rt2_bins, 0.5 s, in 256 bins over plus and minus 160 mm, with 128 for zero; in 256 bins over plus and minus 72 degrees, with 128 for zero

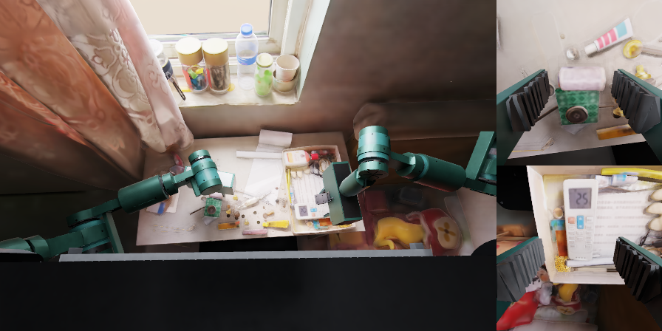R 214 -244 128, -1 0 -100, 100 6 -1, 65. L 284 113 39, 0 0 -100, -18 -98 0, 58. Base. Head 0 68. Camera 60 -1 856, 37 0 -93, -1 -100 0

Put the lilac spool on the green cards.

0 128 128 128 128 128 128 52 127 128 116 128 128 128 114 128 128 128 128 128
